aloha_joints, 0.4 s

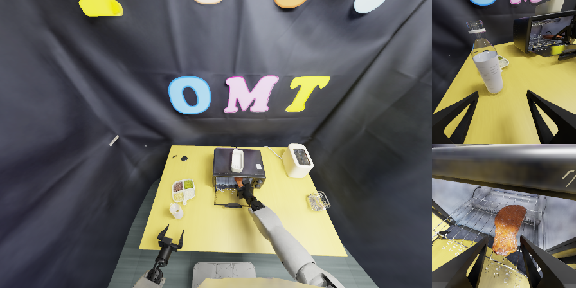R joints -1 -12 26 64 -15 6 -1, 585 -108 89, 87 28 -40, 30 -95 -2, 59. L joints -31 28 -16 -80 13 -33 -5, 318 293 90, 95 -22 -24, -25 -96 -11, 89. Torso joints -30. Base. Camera 161 59 995, 66 0 -75, 0 -100 0
[-0.547, 0.495, -0.286, -1.389, 0.233, -0.584, -0.087, 0.99, -0.025, -0.217, 0.449, 1.108, -0.267, 0.111, -0.019, 0.66, -0.030, 0.000, 0.000, 0.000]

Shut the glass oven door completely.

[-0.535, 0.486, -0.275, -1.341, 0.326, -0.629, -0.035, 1.00, -0.026, -0.217, 0.449, 1.108, -0.267, 0.111, -0.019, 0.67, -0.030, 0.000, 0.000, 0.000]
